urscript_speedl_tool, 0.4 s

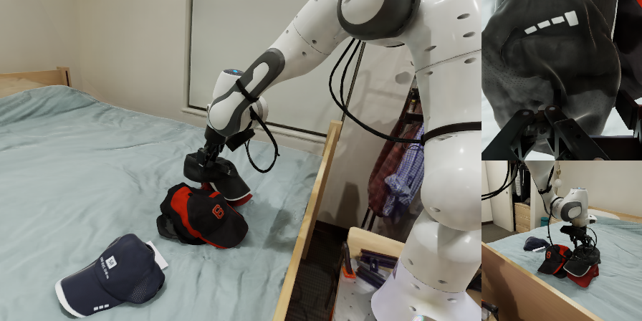R -76 430 877, -20 96 20, -47 8 -88, 58. Camera 578, 4 42 91, 100 -10 0

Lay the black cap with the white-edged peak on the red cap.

speedl(in_tool([0.000, 0.000, 0.000, 0.00, 0.01, 0.00]), a=5)
rq_move(1)
